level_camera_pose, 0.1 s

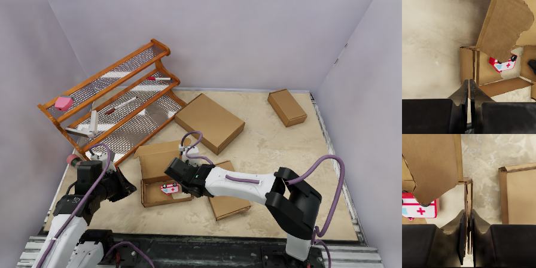R -37 813 329, -14 82 55, 98 4 19, 8. L -240 771 295, 29 74 61, 87 -47 16, 1. Camera 856, 0 83 56, 100 0 0
R491703332486582555598504519008 L440693324529574561587453516001

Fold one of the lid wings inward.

R491703332486582555598504519001 L442692324550562560575435506000
